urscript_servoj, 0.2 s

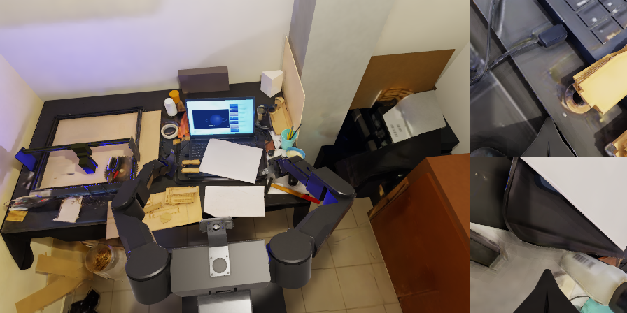R joints -57 44 77 -71 3 44 11, 535 -269 55, 42 23 -88, 85 23 47, 0. L joints 57 -25 -77 33 60 -29 -25, 619 229 16, 44 -38 -81, -64 -76 1, 0. Camera -161 -49 1335, 52 -3 -85, -9 -100 -3
servoj([-0.9976, 0.7610, 1.3445, -1.2388, 0.0583, 0.7595, 0.1858]) # right
rq_move(255) # right
servoj([1.0003, -0.4407, -1.3397, 0.5807, 1.0431, -0.5128, -0.4442]) # left
rq_move(255) # left

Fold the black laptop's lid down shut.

servoj([-0.9909, 0.7306, 1.3614, -1.1779, 0.0880, 0.7365, 0.1551]) # right
servoj([1.0111, -0.4359, -1.3400, 0.5537, 1.0412, -0.5148, -0.4455]) # left
